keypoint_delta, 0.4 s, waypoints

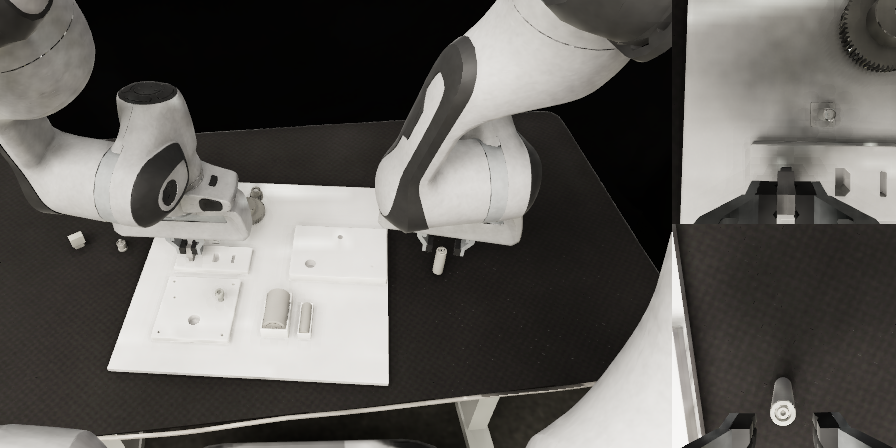R 165 661 583, 0 100 -1, 98 0 -19, 33. L -224 687 603, 0 100 0, 100 0 -5, 9. Camera 726, 0 73 69, 100 0 0

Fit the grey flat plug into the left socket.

R500520500496500505504500503 L502508500491500501509500499
